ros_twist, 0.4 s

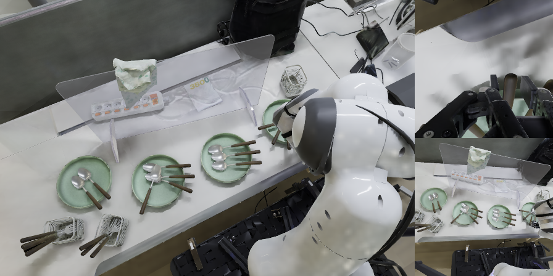R 304 -328 45, 10 -4 -99, 38 93 0, 34. Camera 138 173 1039, 34 -17 -92, -45 -89 0

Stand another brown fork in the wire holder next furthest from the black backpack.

twist: {linear: {x: 0.000, y: 0.000, z: 0.000}, angular: {x: 0.00, y: 0.00, z: 0.00}}
gripper: {position: 0.000}
